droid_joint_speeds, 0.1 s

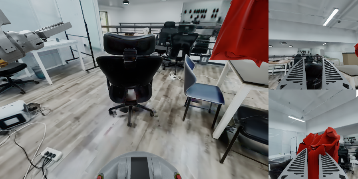R joints -83 -37 84 -139 94 -58 5, 272 -432 1226, 94 19 27, 22 -97 -8, 37. L joints 65 41 -42 -118 -61 42 -41, 408 311 1165, 75 -61 26, -63 -77 0, 57. Base. Head 0 33. Camera -120 23 1179, 84 0 -54, -1 -100 -1

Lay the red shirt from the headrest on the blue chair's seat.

[-0.02, 0.09, 0.04, -0.03, -0.12, 0.01, 0.02, 1.00, 0.07, -0.04, 0.00, 0.01, 0.06, -0.04, -0.03, 0.56, 0.000, 0.000, 0.00, 0.00, 0.00]
